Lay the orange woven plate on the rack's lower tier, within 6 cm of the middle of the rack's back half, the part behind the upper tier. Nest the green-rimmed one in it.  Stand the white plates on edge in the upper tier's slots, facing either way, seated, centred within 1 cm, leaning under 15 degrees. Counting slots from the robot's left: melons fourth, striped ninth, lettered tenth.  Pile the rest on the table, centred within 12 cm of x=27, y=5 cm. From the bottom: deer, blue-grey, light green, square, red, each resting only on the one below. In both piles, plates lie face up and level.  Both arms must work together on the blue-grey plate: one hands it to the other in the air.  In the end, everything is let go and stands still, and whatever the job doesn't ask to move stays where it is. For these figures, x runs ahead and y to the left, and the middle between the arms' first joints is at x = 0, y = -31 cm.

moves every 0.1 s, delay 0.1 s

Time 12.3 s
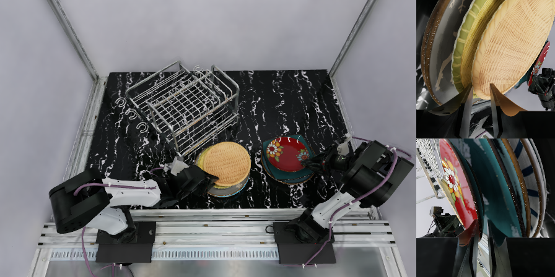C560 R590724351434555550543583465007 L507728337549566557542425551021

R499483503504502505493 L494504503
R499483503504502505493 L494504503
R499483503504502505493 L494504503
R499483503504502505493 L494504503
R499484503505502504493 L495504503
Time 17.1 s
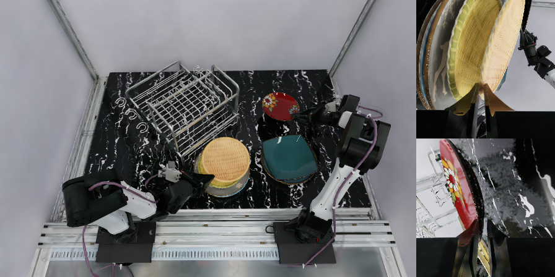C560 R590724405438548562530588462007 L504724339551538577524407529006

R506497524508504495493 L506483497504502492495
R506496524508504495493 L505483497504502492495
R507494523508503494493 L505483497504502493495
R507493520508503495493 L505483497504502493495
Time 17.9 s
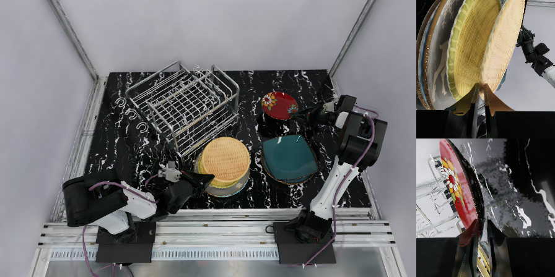C560 R590727408439548563530587462007 L504724339552537577524407528006

R507489517508502495493 L504484499503501493495
R507489516508502495493 L505485500503501494495
R507490516508502495493 L504487500502501494495
R506490515507502495493 L504487500502501494495
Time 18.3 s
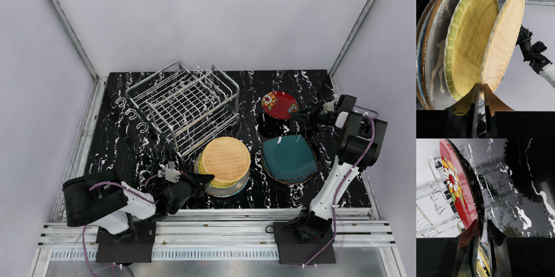C560 R590727409440548564530588462007 L504723339553535577523407527006

R505491513506501496493 L504487500502501494495
R504492512506501496493 L505487499502501494495
R504492512506501497493 L505487499502501494495
R504493511505501497493 L504488499502501495495
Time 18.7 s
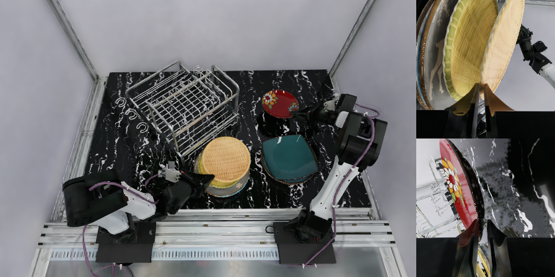C560 R590726410441548565531588463007 L504723339553535577522406527006

R504493510505501497493 L504490499502501496495
R504493510505501497493 L503490499502501496495
R504493510505501497493 L503490499502501496495
R504492510505501497493 L503491499501501496495
R504492510505501497493 L503491499501501496495
R504493510505501497493 L503491499501501496495
R503494509505501497493 L503491499501501496495
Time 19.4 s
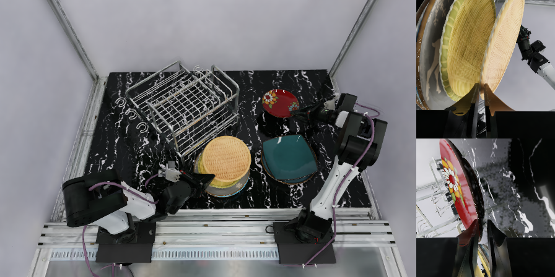C560 R591726410441548565531588464007 L504722339553534577521406526006

R503494508504501497493 L503492499501501496495
R503495508504501497493 L503492499501501496495
R503495507504501497493 L503492499501501496495
R503495507504501498493 L503492499501501496495
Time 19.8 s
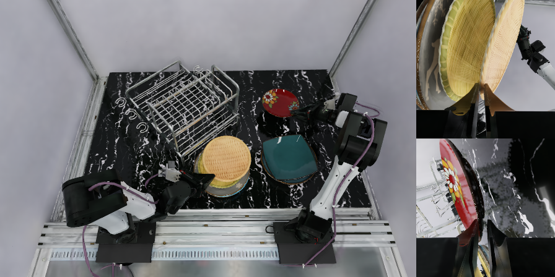C560 R591726411441548565532588464007 L504722339553534577521406526006

R503495507504501498493 L503492499501501496495
R503495507504501498493 L503493499501501497495
R502495506504501498493 L502494499
R502495506503501498493 L502497499
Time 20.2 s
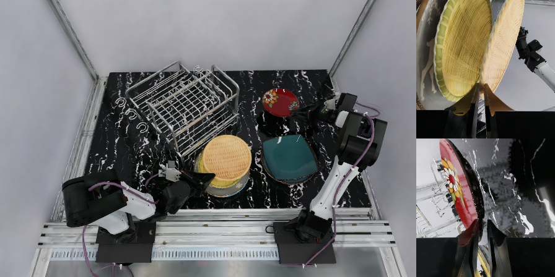C560 R591725411441547566532588465007 L505721339554532578519405526006

R502496506503500498493 L501498498
R502496505503500498493
R502495505503500498493
R502496505503500498493
R502496505503500498493 L501487499
R502496505503500498493 L501474499
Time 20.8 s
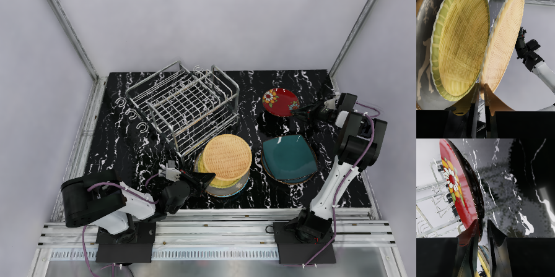C560 R591725411441547566531588465007 L505720339555531578518405525006

R502496505503501498493 L501461500501501500495
R502496505503501498493 L503457501501502501495
R502496505503500498493 L505465502501502504495
R502496505503500498493 L503471502500503508495
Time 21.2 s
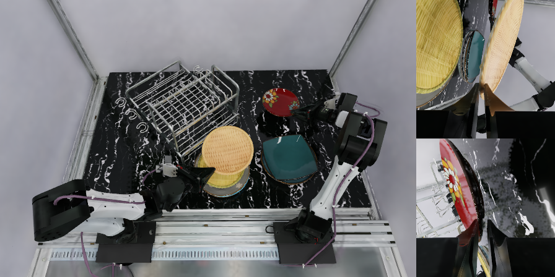C560 R591725411441547566532588465007 L505703339557523579510403521006

R502496505503500498493 L502473503500503509495
R502496505503500498493 L501468504500504509495
R502496505503500498493 L501475505500503507495
R502496505502501498493 L499473508500503506495
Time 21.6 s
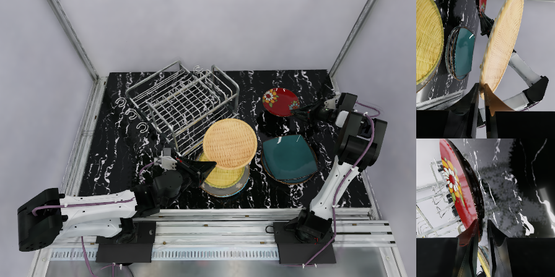C560 R591725411442547566532588465007 L505693339559523578513403519006

R502496504502501498493 L498473510500503506495
R501497504502500498493 L497465513500503506495
R501497504503500498493 L499467510501503503495
R501496504503500498493 L498465512501504503495
